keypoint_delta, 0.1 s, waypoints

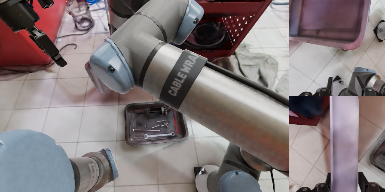R -81 404 372, -18 96 21, 58 27 -77, 46. L -266 355 293, 37 86 -34, 64 -50 -58, 40. Camera 768, -1 90 44, 100 1 0

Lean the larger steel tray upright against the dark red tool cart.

R570472585566526431506492483 L495496500502498497497502504
